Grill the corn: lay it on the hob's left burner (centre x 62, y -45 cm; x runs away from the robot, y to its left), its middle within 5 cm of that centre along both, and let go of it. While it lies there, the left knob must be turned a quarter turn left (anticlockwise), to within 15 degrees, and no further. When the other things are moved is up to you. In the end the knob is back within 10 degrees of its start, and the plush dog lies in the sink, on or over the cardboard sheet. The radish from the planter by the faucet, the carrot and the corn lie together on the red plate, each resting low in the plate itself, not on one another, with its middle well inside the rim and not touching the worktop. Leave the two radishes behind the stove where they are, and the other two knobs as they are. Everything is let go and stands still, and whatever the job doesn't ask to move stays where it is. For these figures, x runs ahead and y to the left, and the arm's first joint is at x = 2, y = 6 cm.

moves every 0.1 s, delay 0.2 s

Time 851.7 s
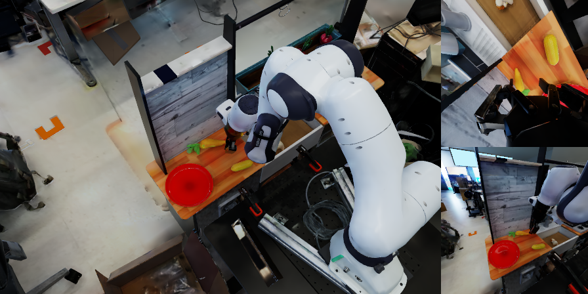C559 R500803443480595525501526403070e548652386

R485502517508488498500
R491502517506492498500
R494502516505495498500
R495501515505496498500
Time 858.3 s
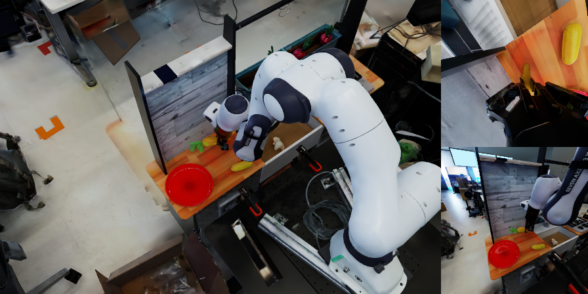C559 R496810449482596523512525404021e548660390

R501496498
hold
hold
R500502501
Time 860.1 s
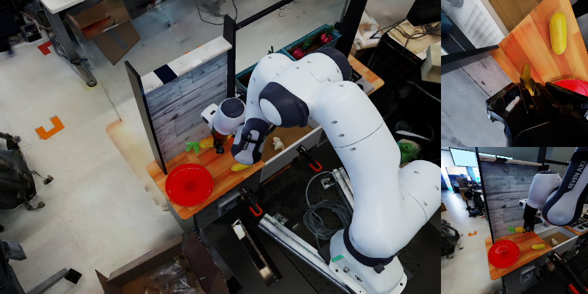C559 R490807440483596523493522403021e542655382

R472485426492546500490
R474497427492546499490
R476507430493545499490
R481518444494541499490
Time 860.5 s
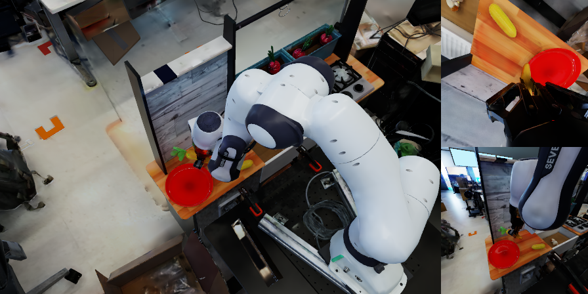C559 R477804419490598520452513413021e533651368

R485527457495536499490
R491536478497524499490
R494542494499514499490
R497540505500508499490
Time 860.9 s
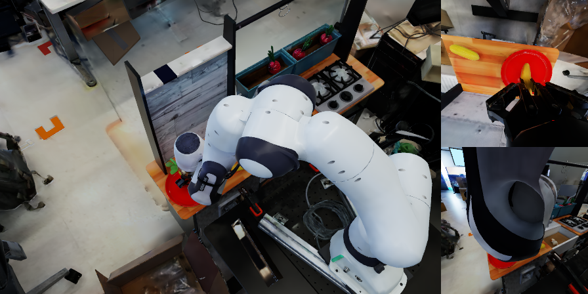C559 R471809401496599516424508435021e526653356

R497535509500505499490
R495528508500503500490
R494522506
R494515505
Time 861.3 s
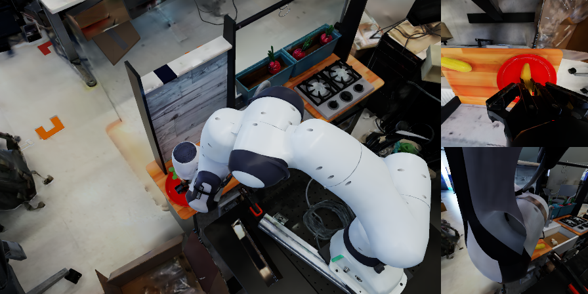C559 R472818402499599517421509439021e522660356

R495510504
R496507503
R496505502
R497505502499502501533
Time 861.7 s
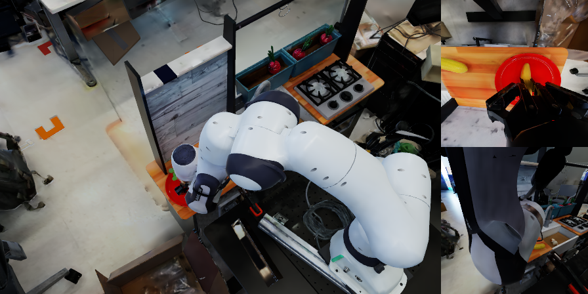C559 R472821403499599517421509439021e521664356

R497505501499501500533
R498504500499500500533
R499503499499499500524
R500501499499499499515
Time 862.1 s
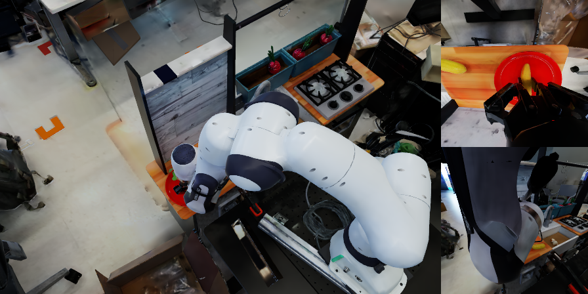C559 R471822403498599517420509441039e521665356

R500500498499499499505
R500499498
R501499498
R502499498
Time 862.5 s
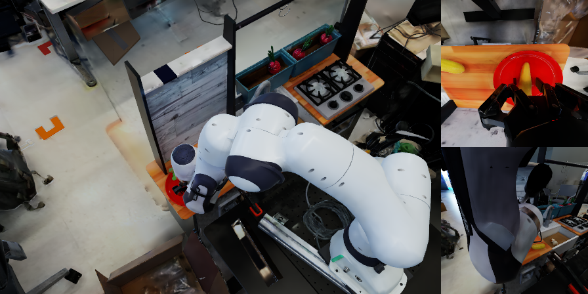C559 R470822403498599517420509441053e521665356

R502499499
R501499500
hold
hold
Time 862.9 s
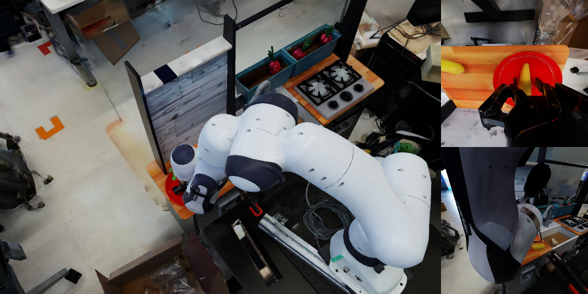C559 R471822403499599516420509440053e521665356

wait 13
R501493498
R501487497
R506472497500500500516
R512460496500500500516
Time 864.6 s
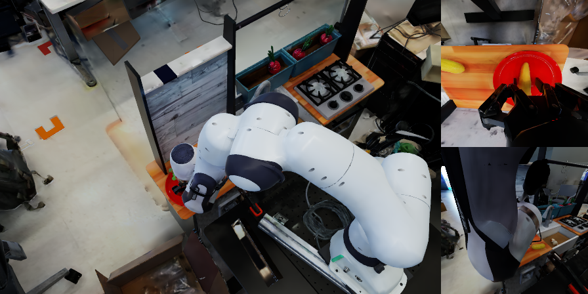C559 R470821403499599516420509441053e521663356

R520461499499510501513
R527466502499521501500
R537477510498534502500
R544486515498543502500
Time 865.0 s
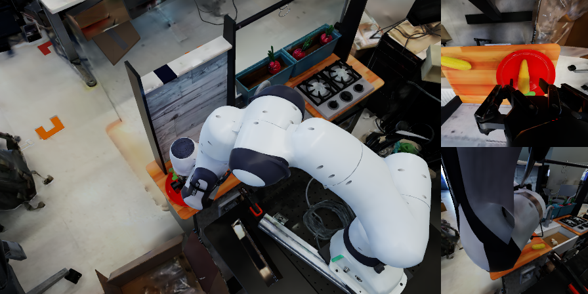C559 R472812404498599515416507446069e524657356

R549492519498547502500
R550494522498549503500
R550495523498550503500
R549494523497550503500
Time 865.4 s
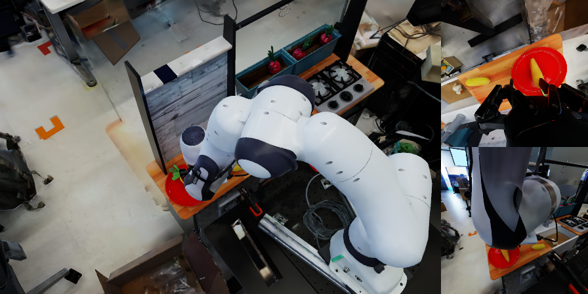C559 R484809409502599511401503485069e527652358

R548494523497551503500
R546493522497551503500
R545493521498551504500
R544493521498551504500
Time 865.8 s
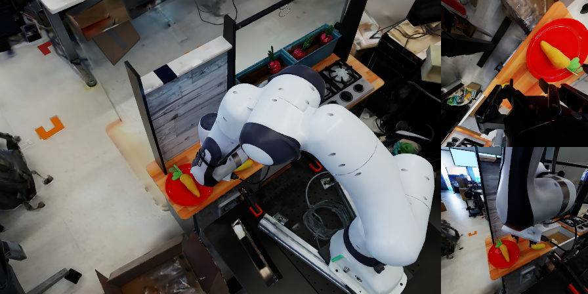C559 R498809417503600506406501534069e531649364

R542494519498548503500
R539494518497545503500
R532495514498539503500
R527495512498533503500
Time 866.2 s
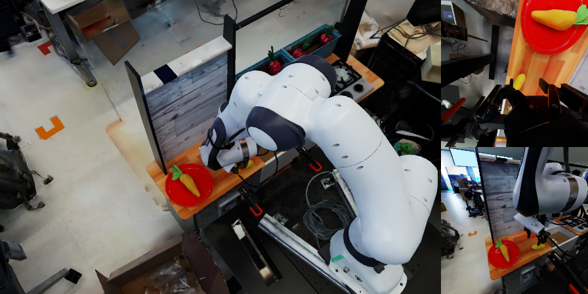C559 R511808424502600502432500573069e536648369

R519496507499525502500
R514496505500519501500
R508496502500512500500
R504497500500508500500
